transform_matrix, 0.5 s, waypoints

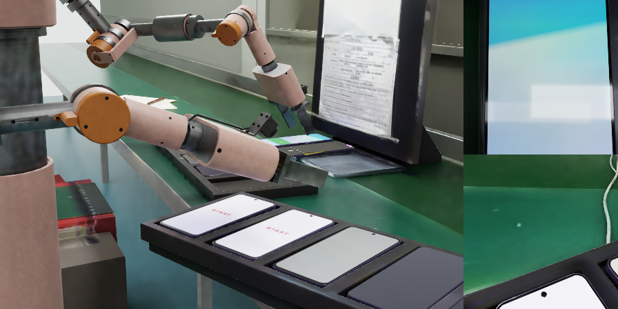R 368 -416 115, 94 -1 -35, 0 -100 2, 78. L 669 151 51, 50 0 -87, 0 -100 0, 78. Camera -8 -1112 330, 36 90 -24, 93 -37 0
right matrix: 0.350 0.003 0.937 0.368 0.023 -1.000 -0.005 -0.416 0.936 0.023 -0.350 0.115; gripper: 0.078
left matrix: 0.868 0.004 0.496 0.669 0.002 -1.000 0.005 0.151 0.496 -0.003 -0.868 0.051; gripper: 0.078

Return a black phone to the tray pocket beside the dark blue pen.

right matrix: 0.350 0.003 0.937 0.368 0.022 -1.000 -0.005 -0.417 0.936 0.023 -0.350 0.115
left matrix: 0.872 0.006 0.489 0.667 0.002 -1.000 0.009 0.143 0.489 -0.006 -0.872 0.031
